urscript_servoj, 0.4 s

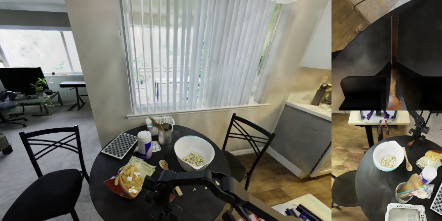R joints 54 156 127 -57 -4 -79, 299 425 48, -2 9 -100, 73 68 4, 7. Camera -83 519 810, 87 -25 -42, -27 -96 1
servoj([0.9352, 2.7296, 2.2227, -1.0035, -0.0745, -1.3795])
rq_move(234)

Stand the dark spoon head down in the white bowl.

servoj([0.9334, 2.7235, 2.2248, -1.0100, -0.0745, -1.3810])
rq_move(255)
